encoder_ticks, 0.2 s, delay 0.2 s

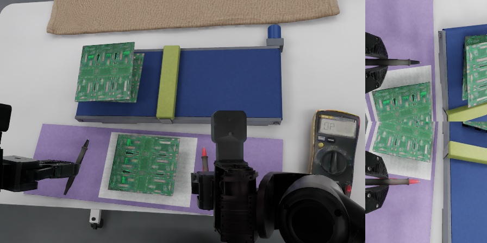R joints -6 -59 36 -135 -111 33 -61, 289 -126 72, 32 27 -91, 9 -96 -26, 12. L joints 2 63 -21 -131 111 45 49, 301 170 70, 30 -32 -90, -17 -95 28, 12. Camera 156 -200 752, 34 18 -92, 7 -98 -17
1979,1374,2461,510,780,2421,1349,12,2067,2768,1814,562,3312,2561,2605,12

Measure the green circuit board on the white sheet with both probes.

2024,1332,2489,483,1029,2433,1435,0,2140,2807,1813,517,3021,2534,2474,0
